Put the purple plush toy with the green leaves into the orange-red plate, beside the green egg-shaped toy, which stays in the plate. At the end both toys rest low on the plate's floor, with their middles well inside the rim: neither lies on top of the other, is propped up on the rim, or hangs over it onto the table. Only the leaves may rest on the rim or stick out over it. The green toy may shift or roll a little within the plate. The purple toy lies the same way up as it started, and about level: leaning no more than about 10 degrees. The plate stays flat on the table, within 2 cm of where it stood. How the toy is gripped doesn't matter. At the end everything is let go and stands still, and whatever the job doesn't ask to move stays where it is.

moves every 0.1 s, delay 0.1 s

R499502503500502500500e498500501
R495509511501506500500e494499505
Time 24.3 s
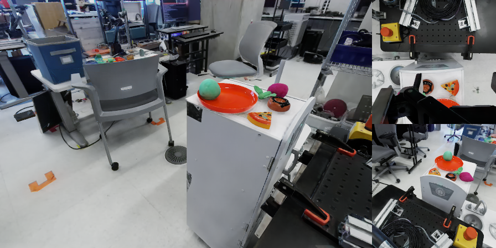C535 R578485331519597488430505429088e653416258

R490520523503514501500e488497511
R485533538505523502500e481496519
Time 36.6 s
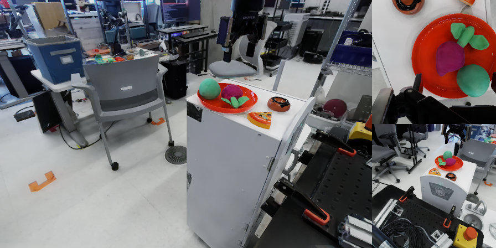C535 R540537377500600500418499442089e619423300

hold
hold
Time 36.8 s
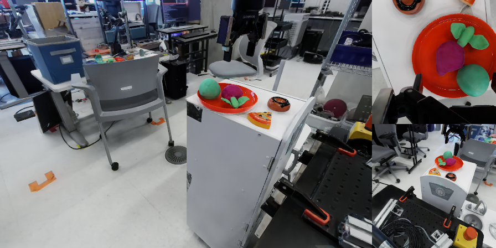C535 R540536377500600500418499442089e619423299

hold
hold
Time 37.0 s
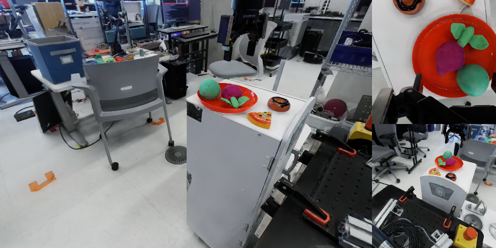C535 R541536377500600500418500442089e619423299

hold
hold
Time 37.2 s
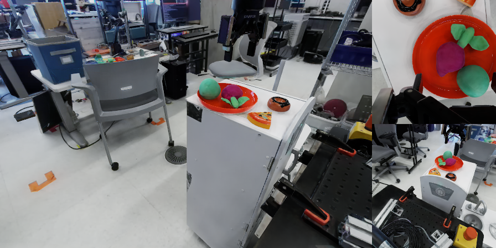C535 R541536377500600500418500442089e619423299

hold
hold
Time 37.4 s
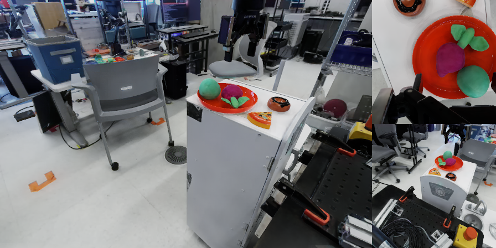C535 R541536376500600500418500442089e619423299

hold
hold
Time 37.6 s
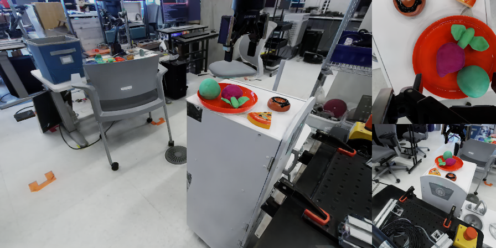C535 R541536376500600500418500442089e619423299

hold
hold
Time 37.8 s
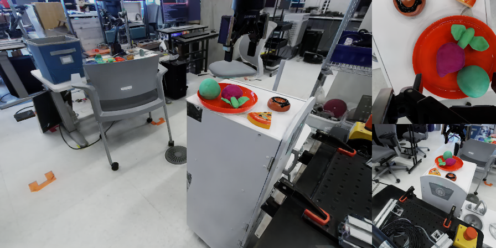C535 R541536376500600500418500442089e619423299

hold
hold
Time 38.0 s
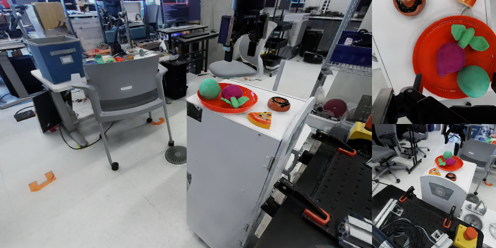C535 R541536377500600500418500442089e619423299

hold
hold
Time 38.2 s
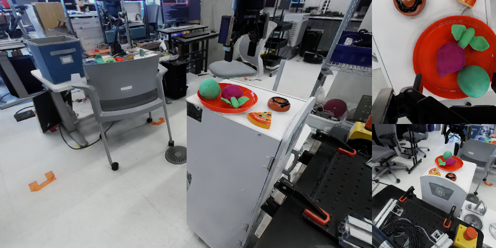C535 R541536377500600500418500442089e619423299

hold
hold
